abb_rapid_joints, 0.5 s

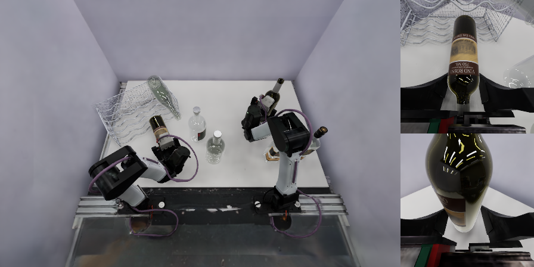R joints 16 122 53 69 63 -2, 477 -323 92, 69 -73 -2, -73 -69 4, 84. L joints -48 90 17 34 -67 -41, 285 213 40, 88 39 -25, 42 -90 7, 75. Camera -112 44 853, 50 -1 -87, -1 -100 0
T_ROB_R: MoveAbsJ [16.1,122.3,52.8,68.6,62.7,-1.6], vmax, fine, tool0;
T_ROB_R: g_MoveTo 83.8;
T_ROB_L: MoveAbsJ [-47.8,90.3,17.3,34.1,-66.6,-41.1], vmax, fine, tool0;
T_ROB_L: g_MoveTo 74.9;

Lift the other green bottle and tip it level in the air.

T_ROB_R: MoveAbsJ [16.1,122.6,53.1,69.8,62.1,-0.8], vmax, fine, tool0;
T_ROB_R: g_MoveTo 83.7;
T_ROB_L: MoveAbsJ [-47.2,91.3,18.9,32.1,-66.0,-40.6], vmax, fine, tool0;
T_ROB_L: g_MoveTo 33.3;
